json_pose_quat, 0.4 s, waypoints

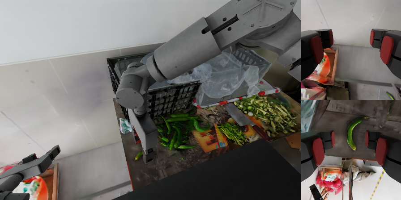R 444 -100 42, 0 0 -100, -99 -10 0, 94. L 704 437 -129, 74 4 -68, 4 -100 -2, 106. Base. Head -20 46. Camera 133 -20 710, 66 -25 -71, -34 -94 0
{"right": {"position": [0.444, -0.100, 0.042], "rotation": [0.001, 0.743, -0.670, 0.001], "gripper": 0.094}, "left": {"position": [0.704, 0.437, -0.129], "rotation": [0.017, -0.915, -0.012, -0.402], "gripper": 0.106}, "base": [0.000, 0.000, 0.000], "head": [-0.351, 0.797]}

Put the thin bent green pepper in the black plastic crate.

{"right": {"position": [0.443, -0.099, 0.030], "rotation": [-0.005, 0.740, -0.672, -0.001], "gripper": 0.082}, "left": {"position": [0.704, 0.438, -0.129], "rotation": [0.018, -0.914, -0.011, -0.404]}, "head": [-0.347, 0.794]}
